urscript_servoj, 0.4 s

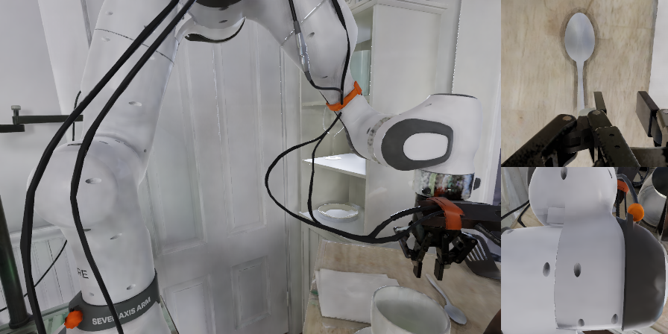R joints -18 21 -8 -119 8 140 -72, 528 -253 59, 0 2 -100, -67 74 1, 32. Camera -7 -447 390, 52 83 -21, 84 -54 -4
servoj([-0.3173, 0.3626, -0.1356, -2.0836, 0.1365, 2.4468, -1.2632])
rq_move(160)

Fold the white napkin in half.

servoj([-0.2961, 0.2662, -0.1549, -2.2151, 0.0899, 2.4894, -1.2386])
